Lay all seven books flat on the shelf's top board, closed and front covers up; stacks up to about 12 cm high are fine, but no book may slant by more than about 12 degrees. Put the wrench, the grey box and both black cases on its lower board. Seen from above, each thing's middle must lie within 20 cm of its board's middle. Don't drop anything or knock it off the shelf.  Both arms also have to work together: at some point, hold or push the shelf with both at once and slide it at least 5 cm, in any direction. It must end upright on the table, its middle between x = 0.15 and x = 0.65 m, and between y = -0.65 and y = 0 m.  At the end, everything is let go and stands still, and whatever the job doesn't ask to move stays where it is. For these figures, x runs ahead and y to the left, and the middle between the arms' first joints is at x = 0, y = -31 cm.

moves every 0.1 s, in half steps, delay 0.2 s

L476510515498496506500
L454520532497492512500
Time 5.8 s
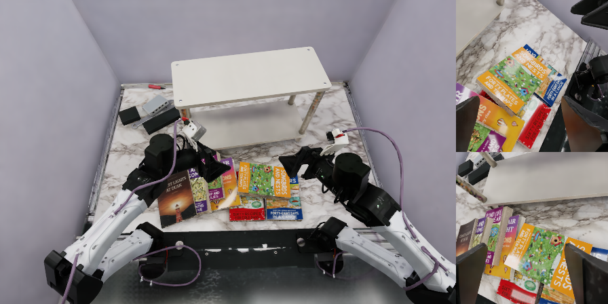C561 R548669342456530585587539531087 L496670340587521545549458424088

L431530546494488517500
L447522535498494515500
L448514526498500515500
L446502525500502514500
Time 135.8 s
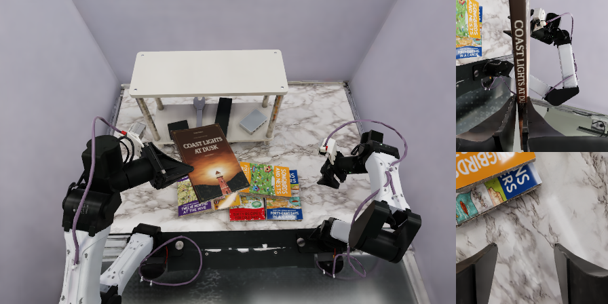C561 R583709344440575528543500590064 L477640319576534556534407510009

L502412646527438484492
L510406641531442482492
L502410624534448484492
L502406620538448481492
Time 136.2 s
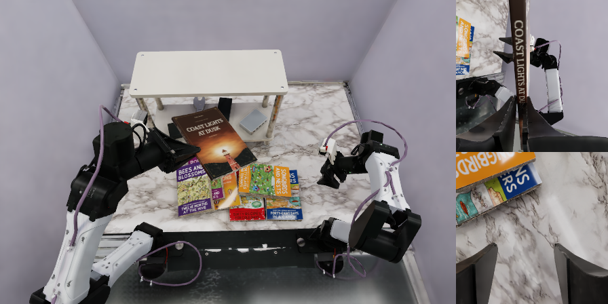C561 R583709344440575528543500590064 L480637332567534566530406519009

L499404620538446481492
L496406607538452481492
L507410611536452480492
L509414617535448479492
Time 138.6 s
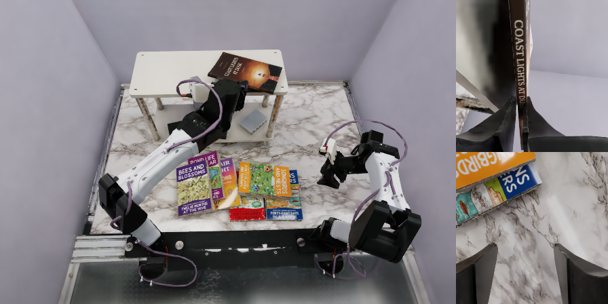C561 R583709344440575528543500590064 L511641389516522596508403521009

L459486538509472494492
L462492537508472495492
L463498536505474496492
L464504538502474497492
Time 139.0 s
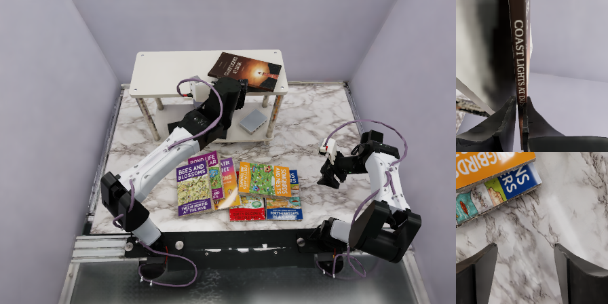C561 R583709344440575528543500590064 L510641390515523596506403522009

L464508538501474498492
L465510537501474498492
L464512534503474499492
L465512532504474500492
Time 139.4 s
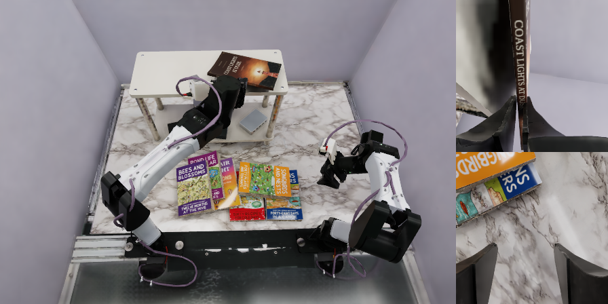C561 R583709344440575528543500590064 L510640391515523596504403523009

L465512532503474502492
L465512532503474502492
L465512532503474502492
L465512532503474502492
L467510529503476502492
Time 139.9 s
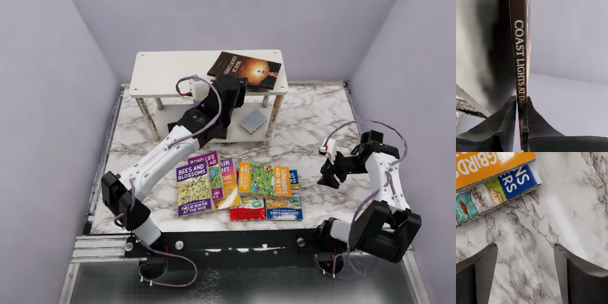C561 R583709344440575528543500590064 L510641391515523596504403523009

L468508520503478502492
L472504511502482504492
L477504507501486503492
L482504503501490503492
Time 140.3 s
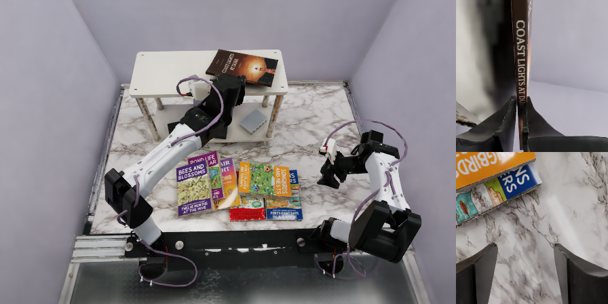C561 R583709344440575528543500590064 L509642394510522597502403522009

L488504500501494503492
L494504498
L500504496
L502504497
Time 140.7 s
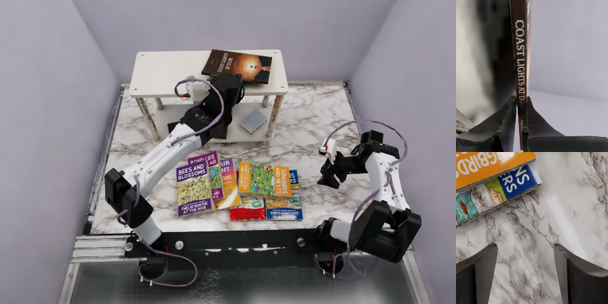C561 R583709344440575528543500590064 L506641396504522598501402521009

L503504495
L503502495
L503502495
L503502495
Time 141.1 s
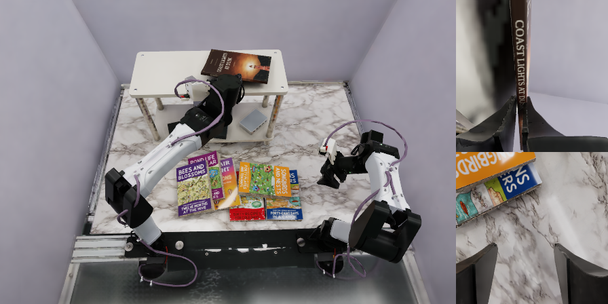C561 R583709344440575528543500590064 L505642396503521598501402521009

L503502495
L503502495
L503500495
L503500495
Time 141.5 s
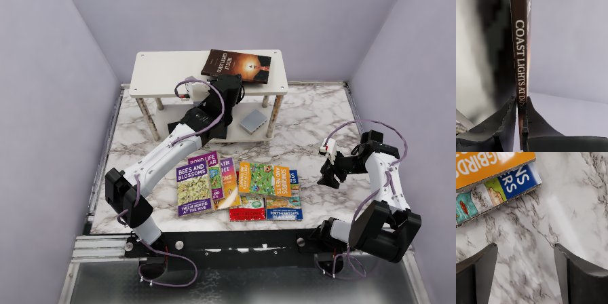C561 R583709344440575528543500590064 L505642396503521598501402521009

L503500495
L503500499490502501514
L504500505480502502509
L505498508471502501524
L508476517475502494515
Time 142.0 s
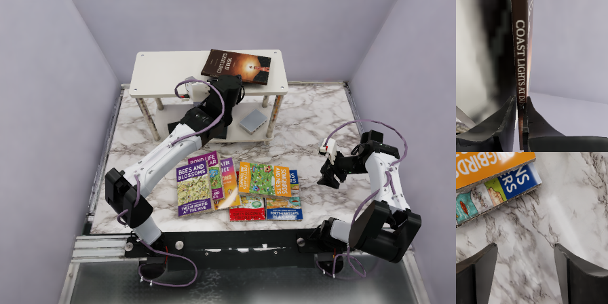C561 R583709344440575528543500590064 L505644395503524597503403524014

L505478518474500493529
L505490515473500494518
L504494498480500494514
L504498479484500495500
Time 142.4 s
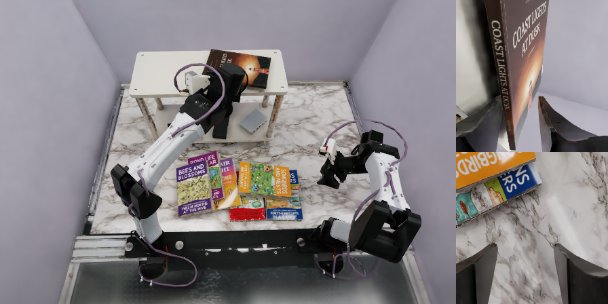C561 R583709344440575528543500590064 L505643397502538592505408538044

L501496461493500496500
L502494444
L500490426503502499500
L500484410512502500500
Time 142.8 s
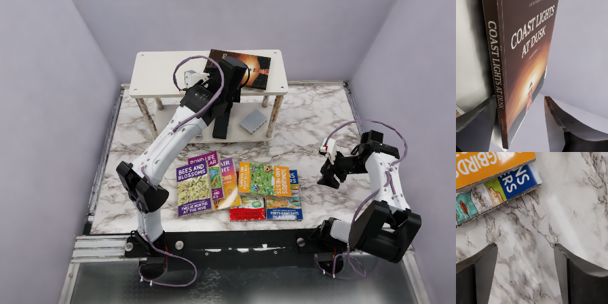C561 R583709344440575528543500590064 L505643396502545589502411545051

L492480408519504500500
L486472418523506501500
L462462448522514500507
L439456469516522501507
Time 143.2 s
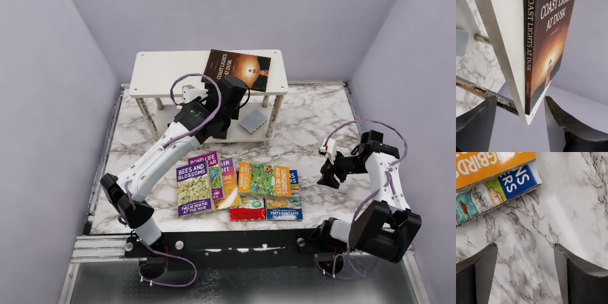C561 R583709344440575528543500590064 L504647381504546589507411546051

L430468479507530504511
L427484484499536509507
L455494485496538510505
L466510479494544513506
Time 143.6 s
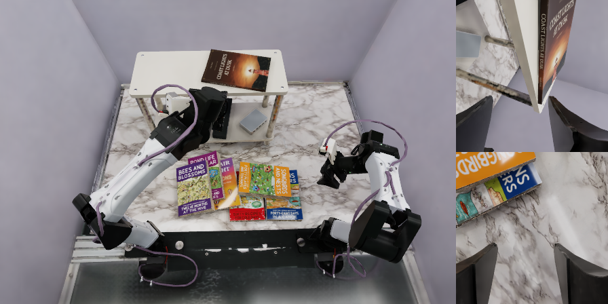C561 R583709344440575528543500590064 L492646374508544589512411543062

L467522470492546516506
L465526469492544516500
L460524463493544515518
L460522458494546513517
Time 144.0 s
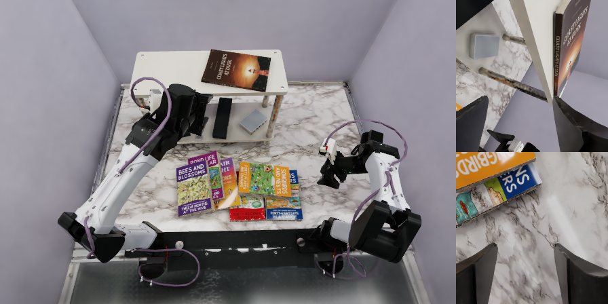C561 R583709344440575528543500590064 L481649371517551584522415547069

L462526459494546513513
L463532458496546514500
L466534457496550514500
L466536457497550512500
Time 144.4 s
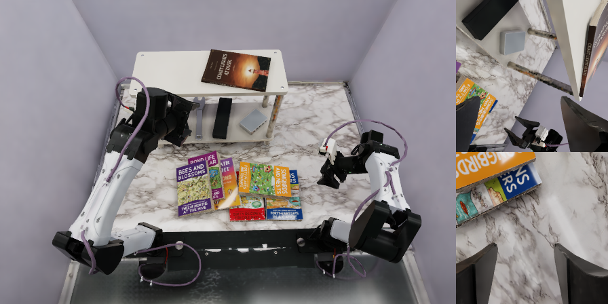C561 R583709344440575528543500590064 L470655366525559577534420550086

L465538459496550510500
L466542457497552508500
L467544458498554506500
L467548458502556501500
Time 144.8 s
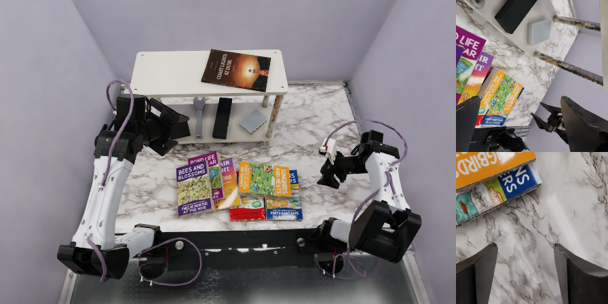C561 R583709344440575528543500590064 L461663360533566568545426550086

L470548462504556498500
L470552465503556495500
L474556469506556490500
L474562474507556485500
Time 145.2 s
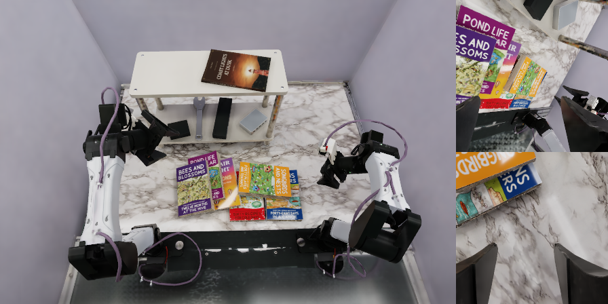C561 R583709344440575528543500590064 L452673353543570558554429546086

L478562479508552484500
L482560479511552479500
L486560481513552475500
L489554484516546475500
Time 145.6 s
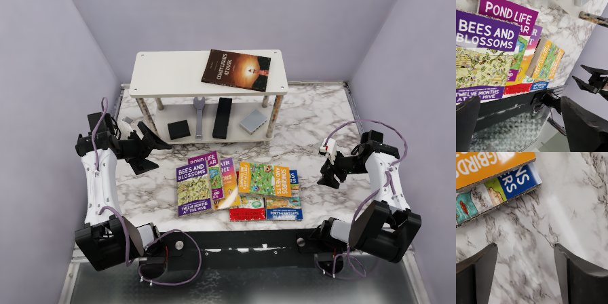C561 R583709344440575528543500590064 L445684349556570546558428539086

L496558481517544470500
L502560478519542467500
L506552483520538468500
L510552480519534467500
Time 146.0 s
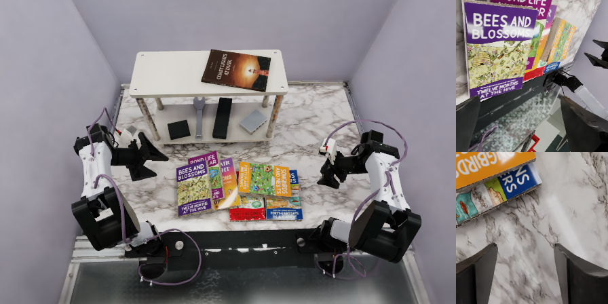C561 R583709344440575528543500590064 L442696345569564533557423529086

L515546481519532467500
L516540482519528467500
L515526491515520472500
L516516494516514475500
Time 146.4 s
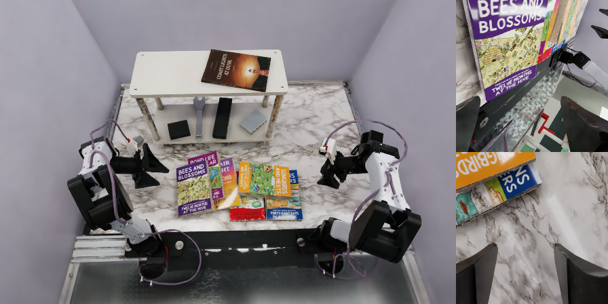C561 R583709344440575528543500590064 L443706340581554521551416519086

L516508494514510478500
L516508494511508476500
L516508494507506478500
L515504498507506478500
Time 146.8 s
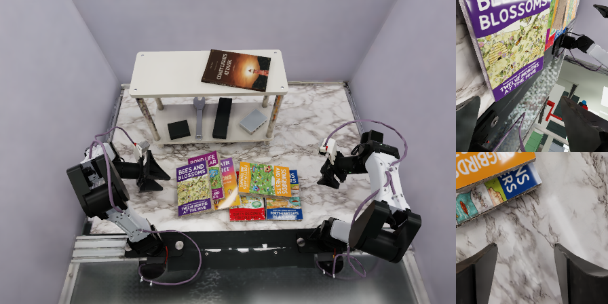C561 R583709344440575528543500590064 L444712336587547515546412511086

L514502500506504480500
L513500501506502480500
L516500501503502481500
L516498501502502482500
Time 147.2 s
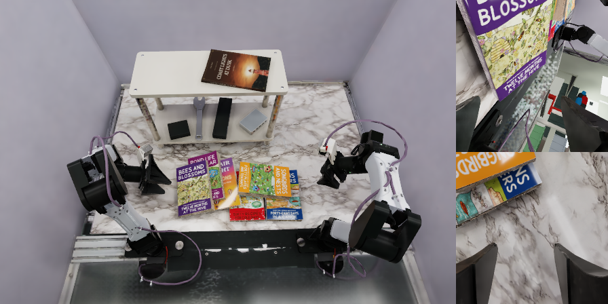C561 R583709344440575528543500590064 L445715334590543511542410507086

L513494506501500484500
L512492508502498485500
L511488509501496487500
L510488511501496487500
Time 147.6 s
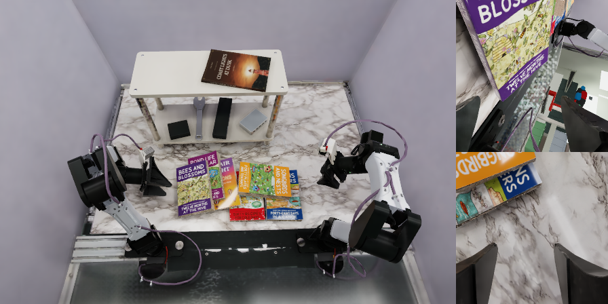C561 R583709344440575528543500590064 L446716333591541509540409506086

L510488511500496486500
L510488511499496487500
L507488512500496488500
L504490509502496494500
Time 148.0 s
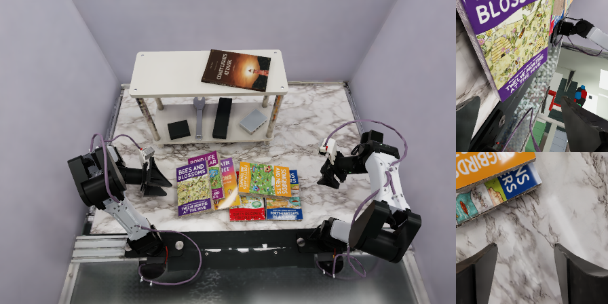C561 R583709344440575528543500590064 L446716333592539509538408506086

L502492508
L500496507
L500498504
L498500503
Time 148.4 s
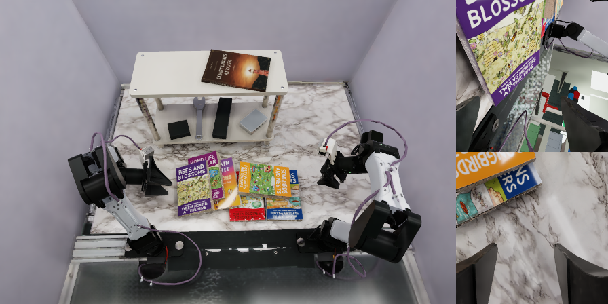C561 R583709344440575528543500590064 L447715334593534511534406507086

L496500502
L496500502
L496500502
hold
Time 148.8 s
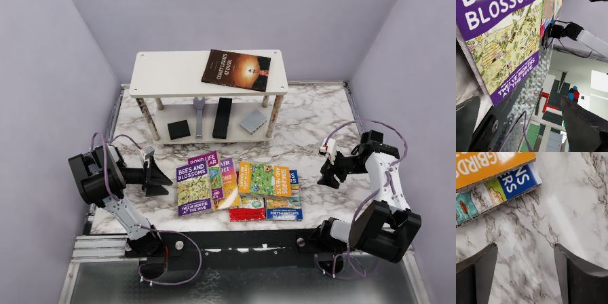C561 R583709344440575528543500590064 L447715334593534512534406507086

hold
hold
hold
L507514500
